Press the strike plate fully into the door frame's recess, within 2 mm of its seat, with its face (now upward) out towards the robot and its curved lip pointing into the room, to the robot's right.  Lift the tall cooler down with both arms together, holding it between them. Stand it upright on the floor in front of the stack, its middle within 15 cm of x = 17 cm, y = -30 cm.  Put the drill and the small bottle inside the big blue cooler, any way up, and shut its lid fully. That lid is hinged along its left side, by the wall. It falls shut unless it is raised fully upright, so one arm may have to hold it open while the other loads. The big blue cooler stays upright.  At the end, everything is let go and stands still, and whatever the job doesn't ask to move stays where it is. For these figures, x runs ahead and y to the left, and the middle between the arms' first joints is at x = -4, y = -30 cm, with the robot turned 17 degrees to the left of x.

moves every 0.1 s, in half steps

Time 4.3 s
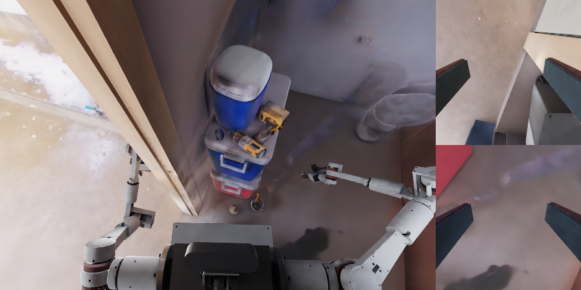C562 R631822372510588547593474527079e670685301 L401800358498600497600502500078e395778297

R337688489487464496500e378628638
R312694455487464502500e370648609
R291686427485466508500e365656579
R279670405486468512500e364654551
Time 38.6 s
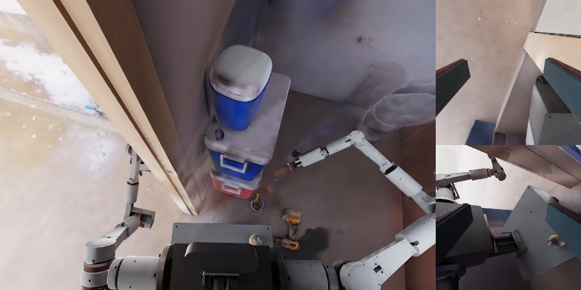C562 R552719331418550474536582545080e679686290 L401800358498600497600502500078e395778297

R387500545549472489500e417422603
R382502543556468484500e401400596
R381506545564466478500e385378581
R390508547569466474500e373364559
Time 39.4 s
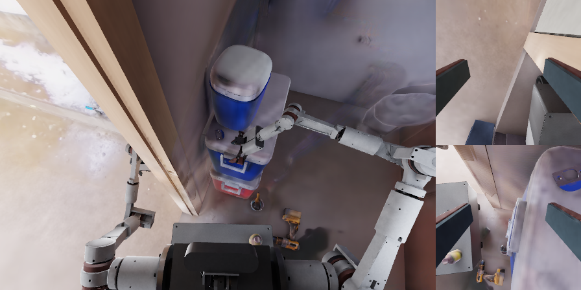C562 R511720357452587512509491599080e628636309 L401800358498600497600502500078e395778297

R460478569563472466500e368392447
R468472563556476467500e381414443
R479468554546480469500e404436445
R486470539532486478500e428458457
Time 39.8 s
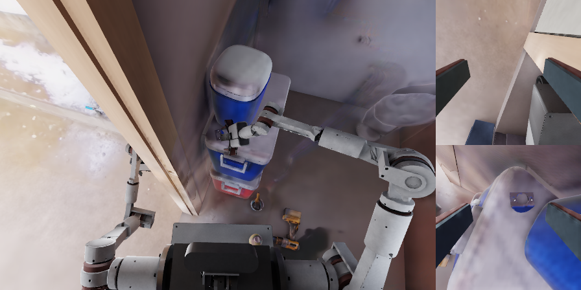C562 R504714370468586539486455588080e605619299 L401800358498600497600502500078e395778297

R492482523519492488500e461476471
R497494509507496496500e486492489
hold
hold
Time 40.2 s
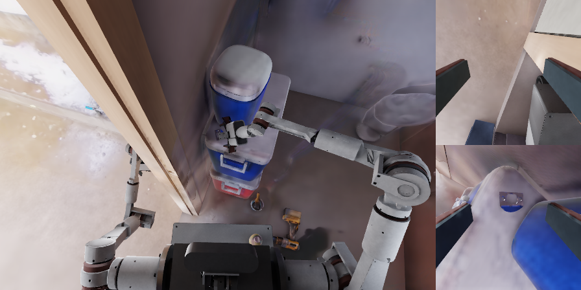C562 R504712373470585543482450585080e601616296 L401800358498600497600502500078e395778297

hold
hold
R496508507500500500460
R492518514500500500460
R491522516500500500460
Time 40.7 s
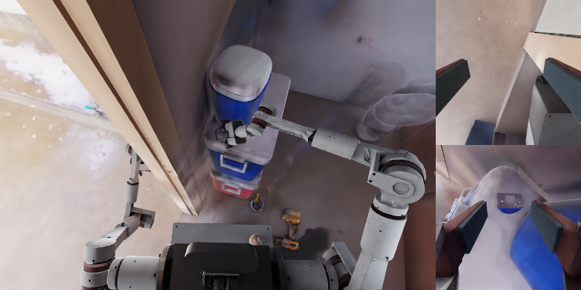C562 R503714374470585543482450585044e599617298 L401800358498600497600502500078e395778297

R491520516500500500460
R491520516500500500465
R491522516500500500478
R492522517
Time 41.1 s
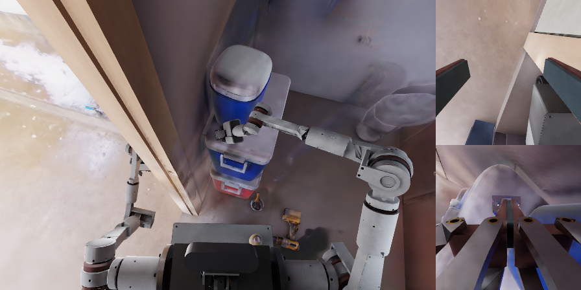C562 R501718378470585544482450585000e597619301 L401800358498600497600502500078e395778297

R492518514
R492518512
R493522513
R493524513
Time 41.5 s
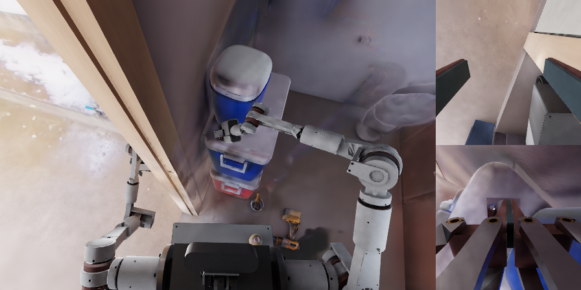C562 R499722381470585544482450585000e594622304 L401800358498600497600502500078e395778297

R492522514
R493520513
R502518504
R508516497
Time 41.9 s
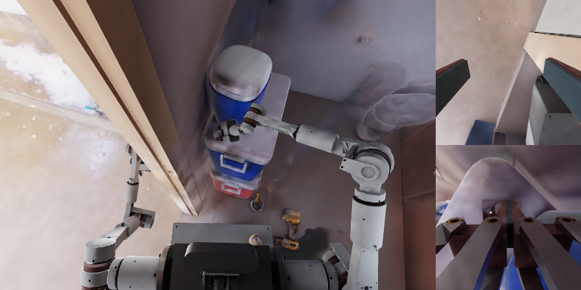C562 R498726383470585544482450585000e593624306 L401800358498600497600502500078e395778297

R518510492
R524502489
R524500492
R525500491
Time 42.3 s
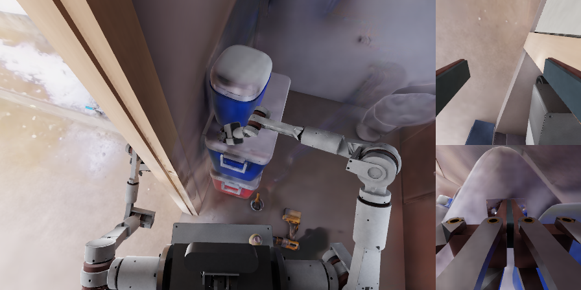C562 R502727381469585543482450585000e596623305 L401800358498600497600502500078e395778297

R527500489
R527500489
R527500489
R528500491
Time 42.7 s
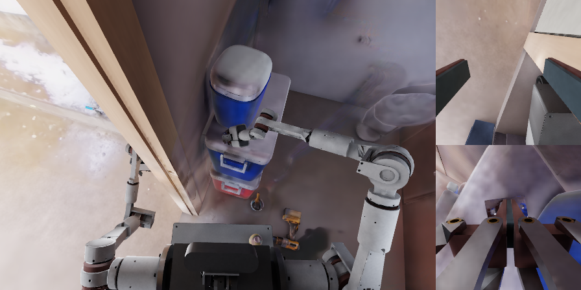C562 R508727379469585543482450585000e601621303 L401800358498600497600502500078e395778297

R528500491
R527500489
R522500491
R524500492
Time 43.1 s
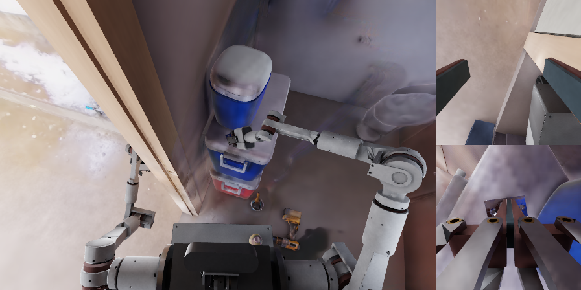C562 R513727377469585543482450585000e605620301 L401800358498600497600502500078e395778297

R525500491
R527500489
R527500489
R527500489
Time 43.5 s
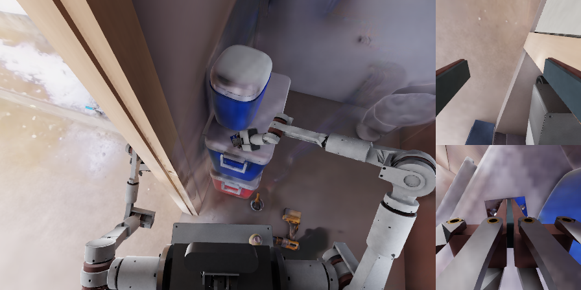C562 R518727374469585544482450585000e610619298 L401800358498600497600502500078e395778297

R527500489
R528500491
R524500492
R522500491
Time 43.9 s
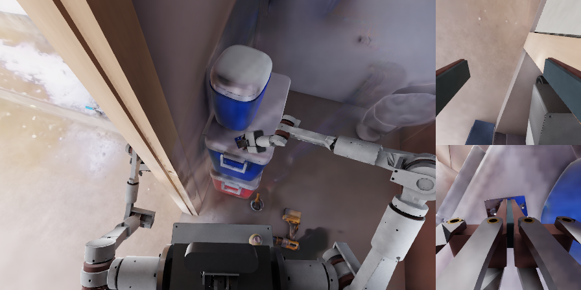C562 R523727372469585544482450585000e615618296 L401800358498600497600502500078e395778297

R525500491
R527500489
R527500489
R527500489
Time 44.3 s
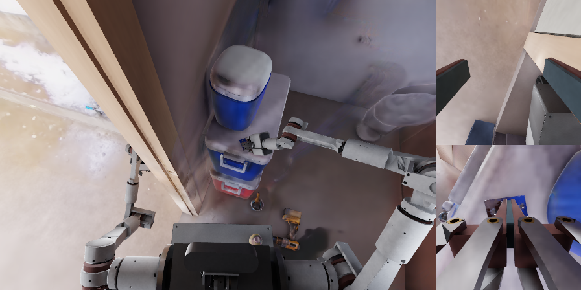C562 R529727370469585544482450585000e619617293 L401800358498600497600502500078e395778297

R527500489
R527500489
R522500491
R522500491
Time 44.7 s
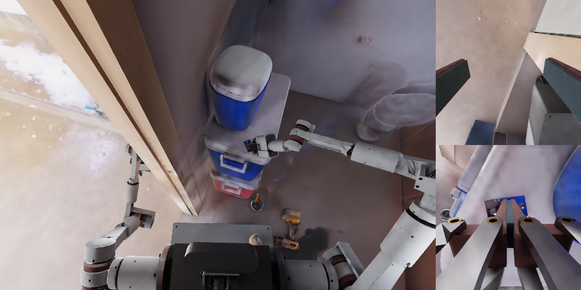C562 R534727368469585544482450585000e624617291 L401800358498600497600502500078e395778297

R525500491
R528500491
R527500489
R527500489
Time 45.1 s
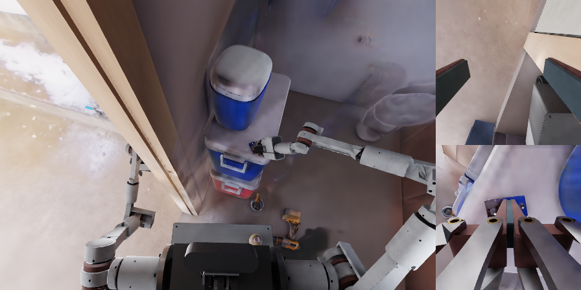C562 R539727366469585544482450585000e629617288 L401800358498600497600502500078e395778297

R527500489
R527500489
R522500491
R508496497
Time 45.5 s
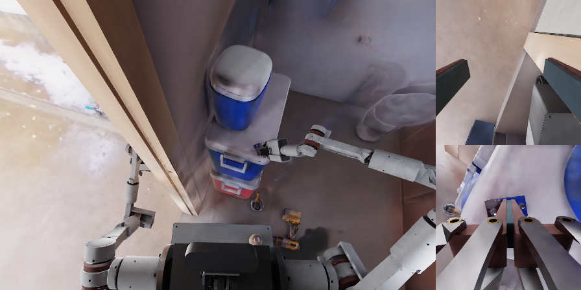C562 R544727364469585544482450585000e634617285 L401800358498600497600502500078e395778297

R496492502
R494482503500500500540
R497474503500500500540
R504474498500500500540
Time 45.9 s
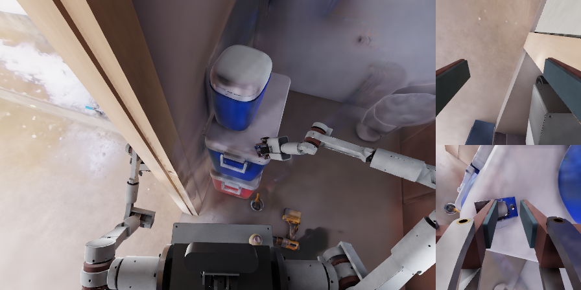C562 R544724364470585543482450585034e634617284 L401800358498600497600502500078e395778297

R508476494500500500540
R511476494500500500529
R511476494500500500517
R511476494501500501505
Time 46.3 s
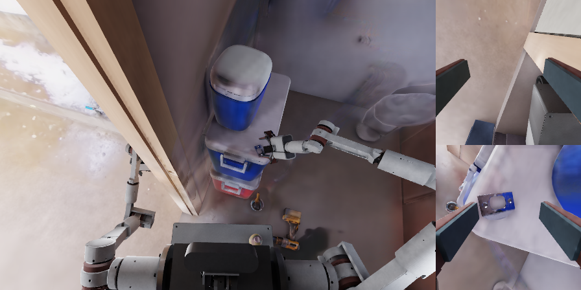C562 R547719362470585543482450585069e637617281 L401800358498600497600502500078e395778297

R510476493
R507486496
R500496500
hold
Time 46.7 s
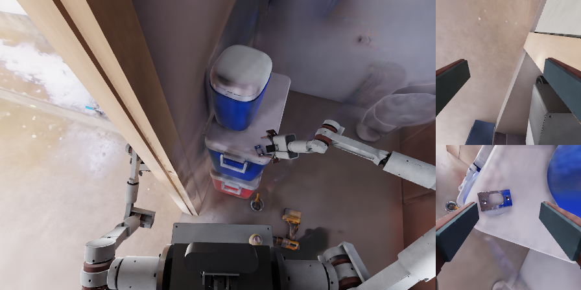C562 R548716362470585544482450585069e640617279 L401800358498600497600502500078e395778297

hold
L499504501e499502499
L495512506503500500500e493506490
L487524507507500498500e482510478
L479536511510498498500e474516467
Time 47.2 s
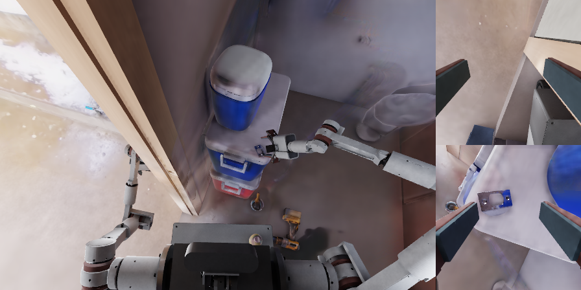C562 R548716362470585544482450585069e640617279 L400803360499600501600501501078e392779294

L472548515511498500500e466518457
L465554514511500500500e459518450
L458556513514500500500e453518442
L452560516518500501500e447516431
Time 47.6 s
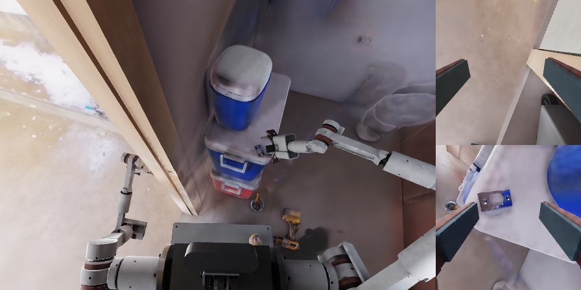C562 R548716362470585544482450585069e640617279 L392814365500599513600500501078e383783282

L448560512518500501500e444512425
L442558509520502502500e439508418
L442550512521504504500e438502417
L442546506521504504500e438496414
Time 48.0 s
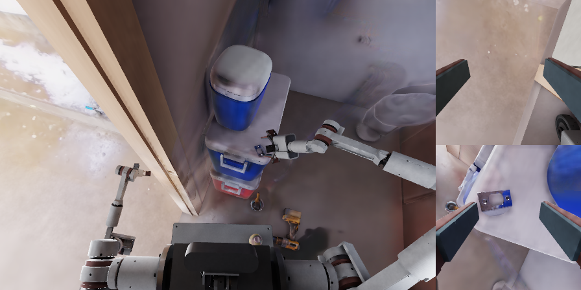C562 R548716362470585544482450585069e640617279 L381826368499595530600501499078e370784265

L444538505524506504500e436488410
L448530503524510504500e436480413
L452522496523512505500e438474417
L457512496523512505500e440468421
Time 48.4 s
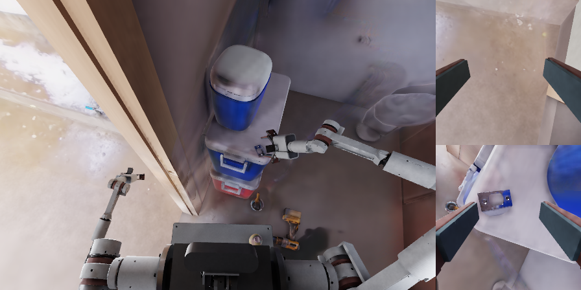C562 R548716362470585544482450585069e640617279 L371831370500587549600504492078e357780247

L467506494521512504500e441462428
L476500494521514504500e444458434
L486494492521516504500e449456441
L493488490519516504500e455456449
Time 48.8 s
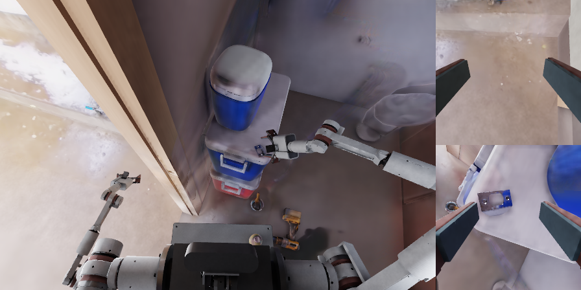C562 R548716362470585544482450585069e640617279 L366829370505578563598508482078e345771234

L497488489516514501500e459458459
L502486489514514500500e463458463
L507484490513514501500e469462471
L508486491511512500500e474466478
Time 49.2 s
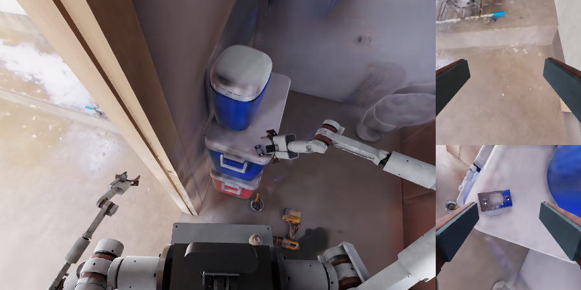C562 R548716362470585544482450585069e640617279 L368825369512570571596511473078e338763227

L508490491508508500500e480472484
L507492493506506500500e487480488
L505496494e493490493
Le497496497
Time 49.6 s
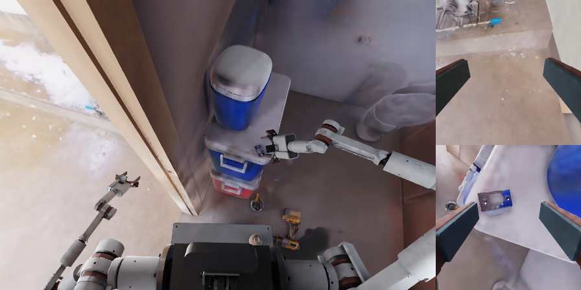C562 R548716362470585544482450585069e640617279 L369824368515567573595511470078e335759224

hold
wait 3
L497500497e498496496
L490498493504502501500e493488487
L481494485507504501500e488476475
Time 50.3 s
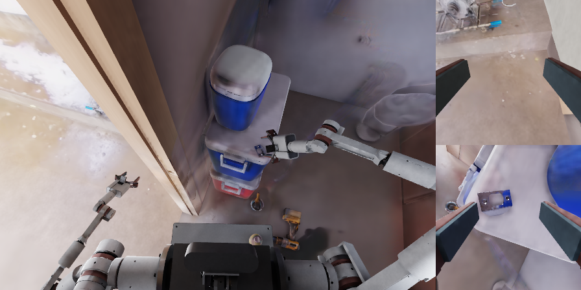C562 R548716362470585544482450585069e640617279 L368823367516565574594512469078e334757222

L472492474507504504500e485466467
L468488467510506507500e480454460
L471482461511510505500e477444457
L475476457514512505500e475434457
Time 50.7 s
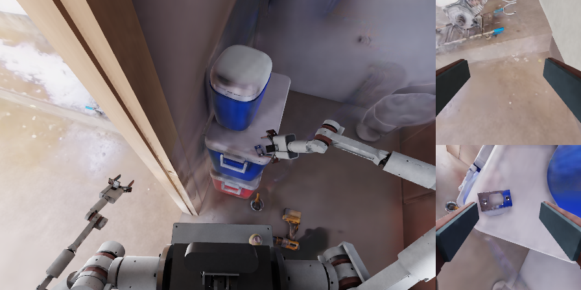C562 R548716362470585544482450585069e640617279 L362818360519558579592518465078e330746214

L483466457516516507500e473426461
L496460452516520507500e474420467
L507454452516522504500e472416474
L525450450516526501500e473414485
